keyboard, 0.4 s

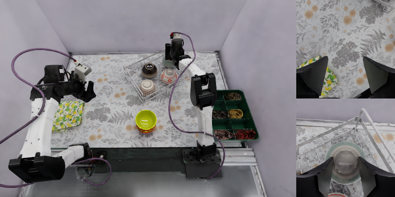R 146 768 761, -7 47 88, 100 1 8, 48. L -300 653 403, 40 70 60, 83 0 -55, 70. Camera 888, -1 88 48, 100 1 0

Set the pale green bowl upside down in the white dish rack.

R> x43
